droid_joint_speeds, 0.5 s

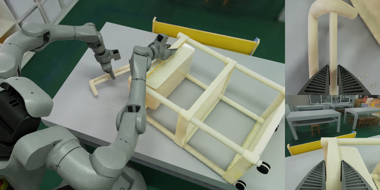R joints -7 14 -31 -61 34 -37 -45, 804 57 340, 87 -1 -50, -1 -100 0, 40. L joints -23 52 97 -73 -70 57 -15, 559 324 107, 15 -11 -98, -52 -85 1, 21. Camera -20 -412 1243, 43 36 -83, 64 -77 0

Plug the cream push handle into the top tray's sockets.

[-0.35, -0.27, -0.10, -0.82, 0.19, -0.35, -0.13, 1.00, 0.50, 0.74, -0.32, -0.79, -0.33, -1.04, 0.43, 1.00]
